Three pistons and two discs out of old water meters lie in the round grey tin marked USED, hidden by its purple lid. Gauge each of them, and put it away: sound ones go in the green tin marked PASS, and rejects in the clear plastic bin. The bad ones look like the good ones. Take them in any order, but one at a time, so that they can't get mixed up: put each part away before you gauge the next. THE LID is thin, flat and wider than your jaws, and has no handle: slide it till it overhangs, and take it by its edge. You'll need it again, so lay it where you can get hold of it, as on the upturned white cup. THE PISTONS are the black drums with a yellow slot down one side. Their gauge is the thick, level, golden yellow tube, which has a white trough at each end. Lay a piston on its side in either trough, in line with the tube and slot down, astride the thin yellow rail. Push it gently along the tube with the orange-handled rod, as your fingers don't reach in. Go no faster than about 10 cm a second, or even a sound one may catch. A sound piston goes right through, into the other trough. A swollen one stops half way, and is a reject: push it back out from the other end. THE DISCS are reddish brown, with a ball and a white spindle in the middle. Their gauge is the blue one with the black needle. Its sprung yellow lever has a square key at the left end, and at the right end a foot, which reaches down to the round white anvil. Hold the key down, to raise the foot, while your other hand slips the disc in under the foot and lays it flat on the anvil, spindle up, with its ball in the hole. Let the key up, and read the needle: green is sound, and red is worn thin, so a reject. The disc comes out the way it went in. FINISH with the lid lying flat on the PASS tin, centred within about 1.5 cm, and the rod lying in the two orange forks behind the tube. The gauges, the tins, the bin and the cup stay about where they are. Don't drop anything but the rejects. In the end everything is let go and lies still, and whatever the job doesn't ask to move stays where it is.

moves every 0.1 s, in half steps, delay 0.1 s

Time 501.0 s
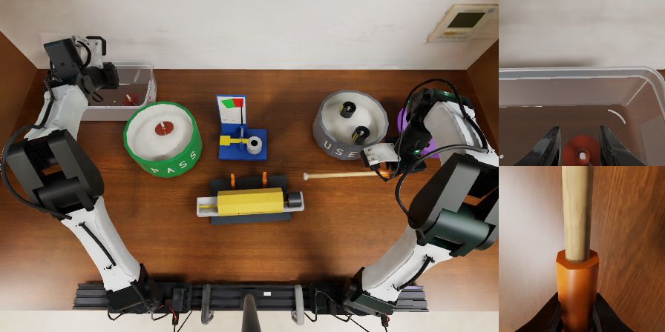C566 R596675320508598480494520598020 L395659398500560580600502499027

R508494452494500498490
R504490456
R509480470504502494490
R511476475506502494490
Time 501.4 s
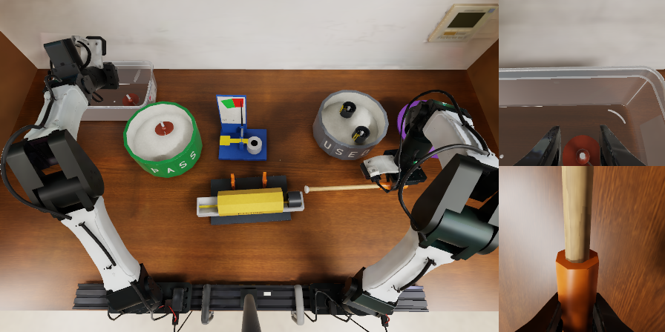C566 R596679311507596472493529595020 L395659398500560580600502499027

R509480482506502494490
R507484482508502496490
R505484484508502496490
R503484484508502496490
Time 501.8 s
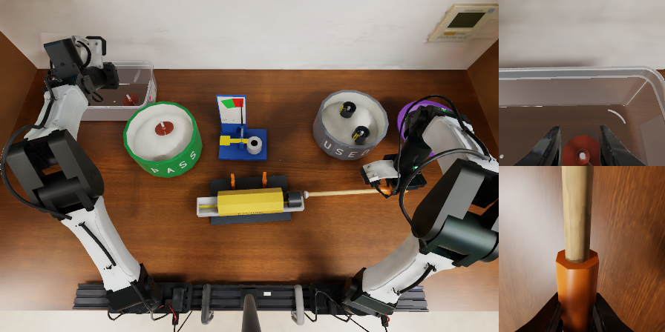C566 R596679308508596471493529595020 L395659398500560580600502499027

R505484488508502496490
R506482492508502496490
R508478496508502496490
R508478500508502496490
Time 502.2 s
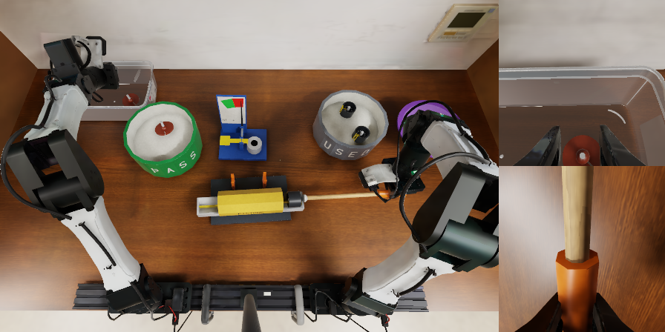C566 R595680306508596472493529596020 L395659398500560580600502499027

R508478500508502498490
R508478500508502498490
R508482500506502498490
R506490498
